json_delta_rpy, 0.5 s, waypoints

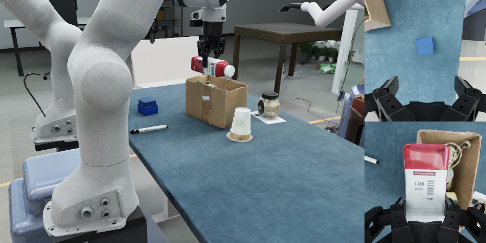R 518 147 241, -2 1 -100, 96 28 -1, 50. L 319 370 297, 0 0 -100, -100 -1 0, 85. Camera -143 -932 518, 41 83 -38, 90 -44 1

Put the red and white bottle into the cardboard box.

{"right": {"position": {"x": 54.8, "y": 28.7, "z": -40.9}, "rotation": {"roll": -0.5, "pitch": -0.9, "yaw": 0.6}, "grip": 0.12}, "left": {"position": {"x": -0.2, "y": 0.2, "z": 0.2}, "rotation": {"roll": 0.2, "pitch": -0.8, "yaw": 0.0}}}
